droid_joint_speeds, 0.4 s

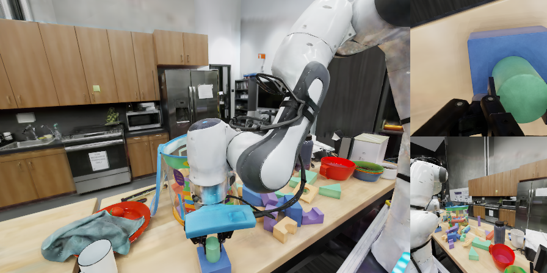R joints 14 18 39 -132 -21 145 96, 305 426 64, 0 0 -100, 46 89 0, 35. Camera 16 621 469, 80 -54 -27, -57 -82 -6

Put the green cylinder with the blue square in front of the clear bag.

[0.01, -0.01, -0.01, -0.01, 0.01, 0.00, 0.00, 1.00]
